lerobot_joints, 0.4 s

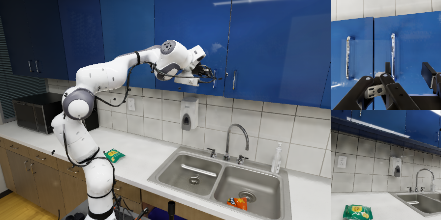R joints -36 -23 -2 -108 35 142 -42, 504 -329 696, 88 -23 -42, 26 97 1, 50. Camera -575 -641 837, 85 44 -29, 46 -89 0
{"j1.pos": -36.4, "j2.pos": -22.9, "j3.pos": -1.6, "j4.pos": -107.8, "j5.pos": 35.4, "j6.pos": 142.4, "j7.pos": -41.9, "grip.pos": 57}

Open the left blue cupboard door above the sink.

{"j1.pos": -37.9, "j2.pos": -20.1, "j3.pos": -0.9, "j4.pos": -103.7, "j5.pos": 34.2, "j6.pos": 141.0, "j7.pos": -40.4, "grip.pos": 56}
